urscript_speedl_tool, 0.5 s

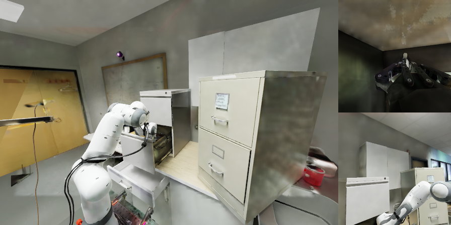R -214 655 919, -13 89 -44, -78 19 60, 11. Camera 734, -1 23 97, 100 5 0

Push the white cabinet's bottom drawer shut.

speedl(in_tool([0.022, -0.016, -0.098, 0.00, -0.01, 0.00]), a=5)
rq_move(254)
